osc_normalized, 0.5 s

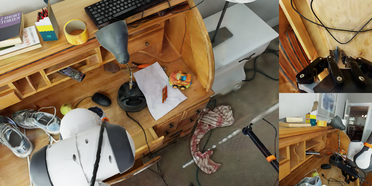R 431 -25 151, -1 -1 -100, 98 -20 -1, 27. Camera 32 -61 1311, 46 -16 -87, -33 -94 0

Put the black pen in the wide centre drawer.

[0.000, 0.000, 0.008, 0.001, -0.004, -0.004, 1.00]
